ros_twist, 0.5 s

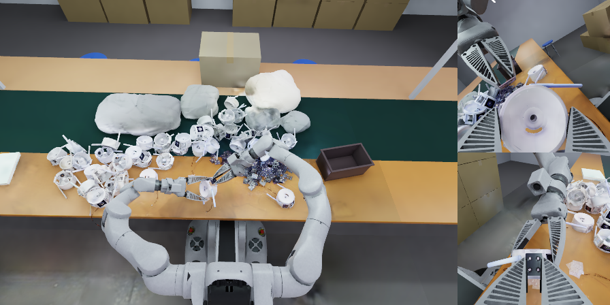R 505 67 208, -28 74 -61, 92 40 6, 21. L 483 119 146, 9 -95 -30, -87 7 -49, 107. Camera -92 16 1373, 55 -1 -83, 1 -100 2

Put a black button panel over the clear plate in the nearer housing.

right_twist: {linear: {x: -0.004, y: 0.008, z: -0.017}, angular: {x: 0.00, y: 0.00, z: 0.00}}
right_gripper: {position: 0.017}
left_twist: {linear: {x: 0.000, y: 0.000, z: 0.000}, angular: {x: 0.00, y: 0.00, z: 0.00}}
left_gripper: {position: 0.068}
